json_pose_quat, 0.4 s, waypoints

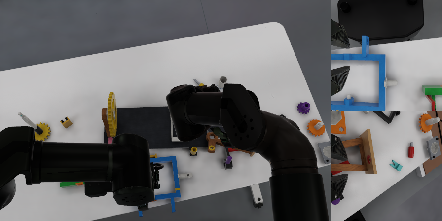R 407 -301 70, -35 -46 -81, -89 43 15, 25. L 291 13 86, -4 0 -100, 100 -8 -4, 32. Camera 149 -28 1099, 36 -7 -93, -18 -98 0
{"right": {"position": [0.407, -0.301, 0.070], "rotation": [0.290, 0.526, -0.793, 0.100], "gripper": 0.025}, "left": {"position": [0.291, 0.013, 0.086], "rotation": [0.013, -0.736, -0.677, 0.015], "gripper": 0.032}}

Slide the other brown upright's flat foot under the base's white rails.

{"right": {"rotation": [0.290, 0.525, -0.794, 0.100]}, "left": {"position": [0.289, 0.012, 0.022], "rotation": [0.013, -0.735, -0.677, 0.014], "gripper": 0.034}}
